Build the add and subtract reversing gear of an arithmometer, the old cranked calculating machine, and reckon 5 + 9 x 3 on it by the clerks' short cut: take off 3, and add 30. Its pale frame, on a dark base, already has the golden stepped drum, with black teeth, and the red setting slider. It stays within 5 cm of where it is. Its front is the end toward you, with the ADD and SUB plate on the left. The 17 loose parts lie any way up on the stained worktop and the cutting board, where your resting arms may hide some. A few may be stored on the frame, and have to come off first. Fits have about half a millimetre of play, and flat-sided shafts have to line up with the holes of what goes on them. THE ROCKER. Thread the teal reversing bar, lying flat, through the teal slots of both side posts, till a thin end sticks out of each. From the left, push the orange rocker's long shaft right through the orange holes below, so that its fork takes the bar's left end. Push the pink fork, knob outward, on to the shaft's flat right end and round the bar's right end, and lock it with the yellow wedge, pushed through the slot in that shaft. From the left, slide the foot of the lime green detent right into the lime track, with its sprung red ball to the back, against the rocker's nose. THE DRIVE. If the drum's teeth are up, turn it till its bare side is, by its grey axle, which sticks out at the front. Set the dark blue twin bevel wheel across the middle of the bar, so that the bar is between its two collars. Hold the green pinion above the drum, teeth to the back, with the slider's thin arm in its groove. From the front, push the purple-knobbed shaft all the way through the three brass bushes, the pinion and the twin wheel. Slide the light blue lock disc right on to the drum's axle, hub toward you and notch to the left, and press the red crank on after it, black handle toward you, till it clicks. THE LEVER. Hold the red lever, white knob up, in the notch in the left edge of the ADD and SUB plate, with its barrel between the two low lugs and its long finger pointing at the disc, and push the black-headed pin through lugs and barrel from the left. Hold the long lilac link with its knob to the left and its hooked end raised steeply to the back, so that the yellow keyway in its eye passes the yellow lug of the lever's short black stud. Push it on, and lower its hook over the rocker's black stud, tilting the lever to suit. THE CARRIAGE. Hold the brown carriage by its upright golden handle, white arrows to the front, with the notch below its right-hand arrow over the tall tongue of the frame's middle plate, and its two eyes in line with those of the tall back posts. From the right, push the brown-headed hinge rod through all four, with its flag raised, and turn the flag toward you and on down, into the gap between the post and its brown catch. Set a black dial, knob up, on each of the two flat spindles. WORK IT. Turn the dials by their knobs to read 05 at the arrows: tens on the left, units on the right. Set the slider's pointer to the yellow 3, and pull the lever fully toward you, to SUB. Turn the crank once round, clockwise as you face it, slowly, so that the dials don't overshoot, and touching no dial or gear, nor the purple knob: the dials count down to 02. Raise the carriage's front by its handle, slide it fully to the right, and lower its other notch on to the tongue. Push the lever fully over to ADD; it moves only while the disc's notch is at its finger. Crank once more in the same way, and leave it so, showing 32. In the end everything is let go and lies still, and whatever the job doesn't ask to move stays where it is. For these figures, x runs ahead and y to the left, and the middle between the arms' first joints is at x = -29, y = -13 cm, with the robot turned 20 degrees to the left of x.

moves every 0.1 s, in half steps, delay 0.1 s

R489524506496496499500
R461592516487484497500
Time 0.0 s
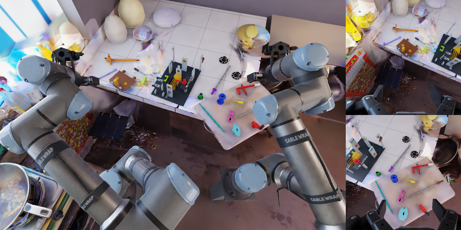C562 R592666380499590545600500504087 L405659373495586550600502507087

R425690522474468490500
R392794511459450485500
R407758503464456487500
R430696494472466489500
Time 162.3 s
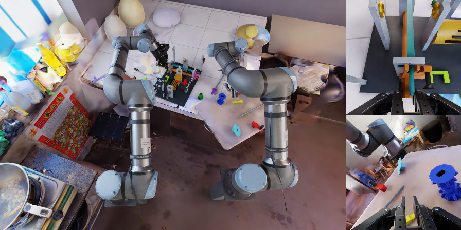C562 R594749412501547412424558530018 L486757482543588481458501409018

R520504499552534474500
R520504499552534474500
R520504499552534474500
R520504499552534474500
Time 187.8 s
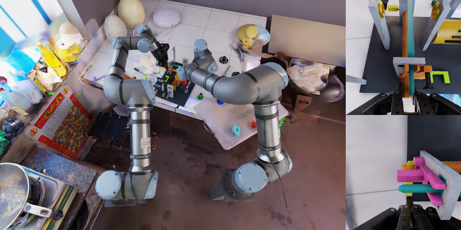C562 R545758475513596527410500543001 L486757482543588481458501409018

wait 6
R499502499
R498502496497500503498
R498504496
R498504496
R500502494495500503498
R500502494493500502498
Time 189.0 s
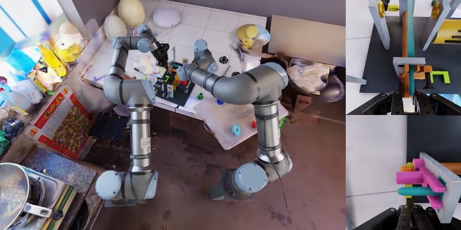C562 R544758474512596526410500543001 L486757482543588481458501409018

R498502493492500503498
R495502493492500503498
R495502493493500502498
R494502492493500502498
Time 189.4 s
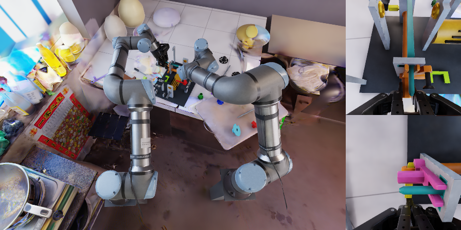C562 R544759474511597523410500543001 L486757482543588481458501409018

R495502490492500503498
R495502490492500503498
R495502490490500505498
R495502490492498503498
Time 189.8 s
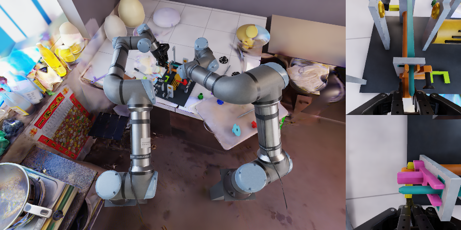C562 R544759473510597521410500543001 L486757482543588481458501409018

R495502493495498503498
R497502495
R497502495
R498502496
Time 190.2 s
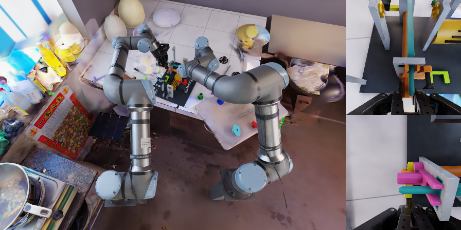C562 R544759473509598519410500543001 L486757482543588481458501409018

R498502496
R498502496
R498502496
R498502496
R498502496
R498502496
R498502496
R498502496
R498502496
R498502496
R498502496
R497502495497500500498
R497502492496500502498
R497502492
R498502493
R501496501504500498498
R505492510512500492498
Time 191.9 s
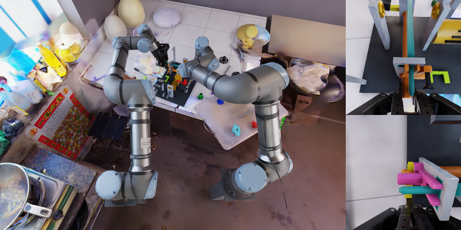C562 R544759472508598518410499543001 L486757482543588481458501409018

R512482505512500492498
R518472500511500494498
R517472499508500497498
R522472493503500500498
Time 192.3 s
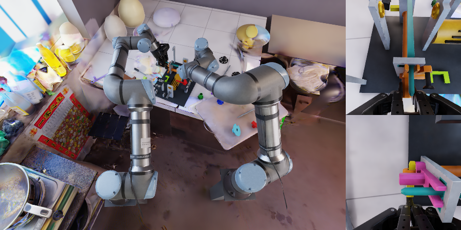C562 R545758473511597522410500543001 L486757482543588481458501409018

R529476488
R535476485
R529480486
R532484483499500501498
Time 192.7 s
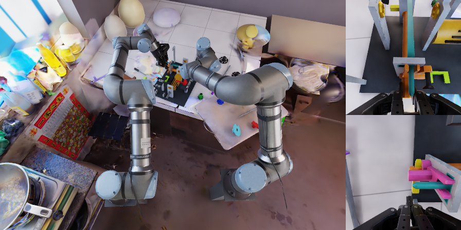C562 R548756471511597522410500543001 L486757482543588481458501409018

R536488481496500502498
R538490478
R536492481
R534492477489496501498
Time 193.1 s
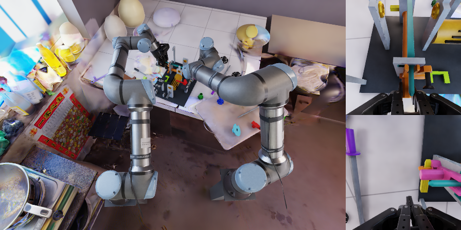C562 R551755469510597521410500543001 L486757482543588481458501409018

R532492473483494501498
R532494467475492502498
R527492470477492501498
R524492467469490502498
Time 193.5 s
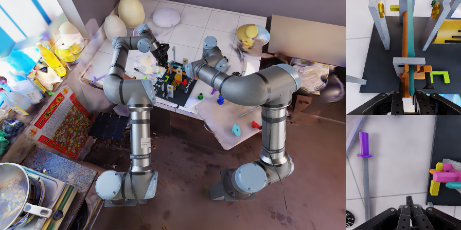C562 R555755466510598515409503541001 L486757482543588481458501409018

R522492463463488499498
R518492468465488501498
R519496463460488500498
R519496461457486500498
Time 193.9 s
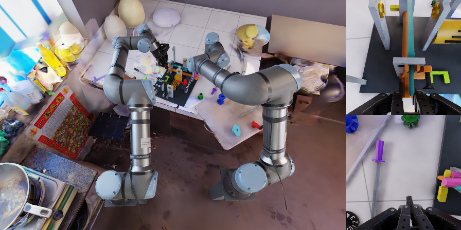C562 R558754461509600502407508536001 L486757482543588481458501409018

R516496466463488499498
R518496462459486501498
R519496461456486501498
R516496466462488501498
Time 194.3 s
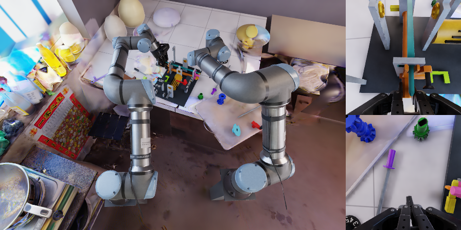C562 R560754457510598485405514529001 L486757482543588481458501409018

R518496462459488501498
R519494461458488503498
R516496464462490504498
R518494462459490504498
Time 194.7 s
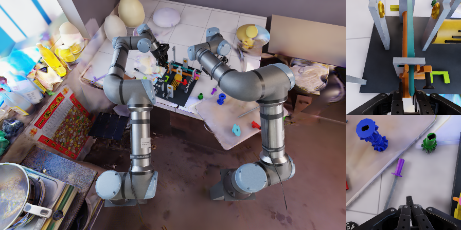C562 R562754453511595471404517523001 L486757482543588481458501409018

R517494459456490504498
R516496464461490505498
R518496462459490507498
R519496461456492507498
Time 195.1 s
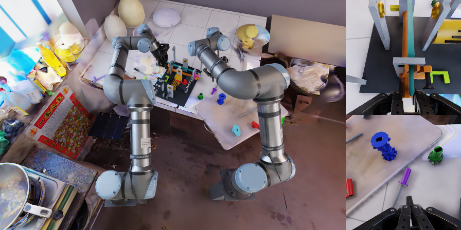C562 R564754447511588454403519514001 L486757482543588481458501409018

R516494464461492508498
R518494462458494508498
R517494459457494510498
R516494464459496510498
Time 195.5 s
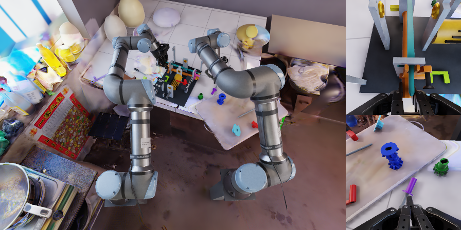C562 R566754443510579440402518508001 L486757482543588481458501409018

R518494462458496511498
R518494462458498511498
R516494464461498511498
R515496465462498512498
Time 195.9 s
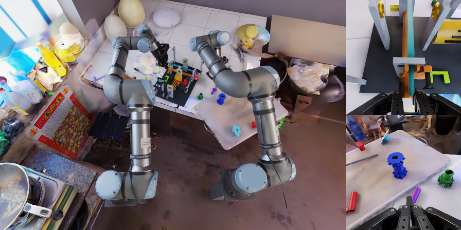C562 R568753438508568427401515503001 L486757482543588481458501409018

R515496468465500512498
R514496469465500512498
R513496474469500510498
R511496475471500509498
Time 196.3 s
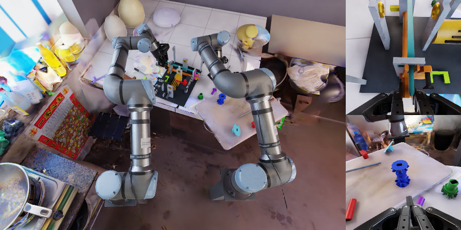C562 R569753434506556417401511501001 L486757482543588481458501409018

R511496478474500509498
R510496480476500508498
R510496480478500507498
R509496481481500507498
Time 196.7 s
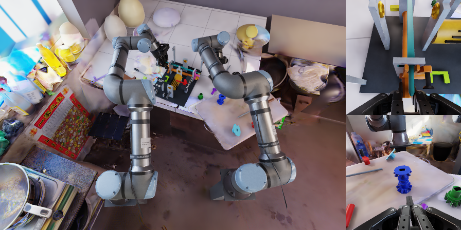C562 R571753431504546411400507500001 L486757482543588481458501409018

R509496484482500505498
R506496487485500505498
R506496490488500505498
R506498490488500505498
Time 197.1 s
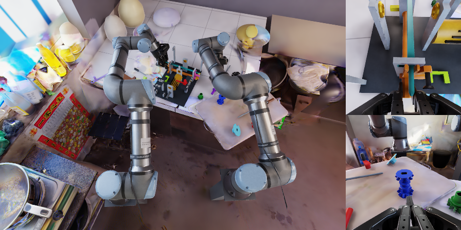C562 R572752429503539408400505499001 L486757482543588481458501409018

R505498491489500503498
R505498491490500505498
R505498491492500503498
R504498493492500503498
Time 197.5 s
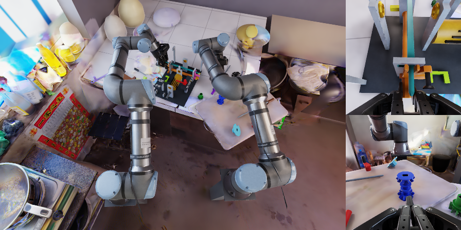C562 R572752428502535406400503499001 L486757482543588481458501409018

R504498493492500503498
R504498493492500503498
R504498493492500503498
R505498494492500503498
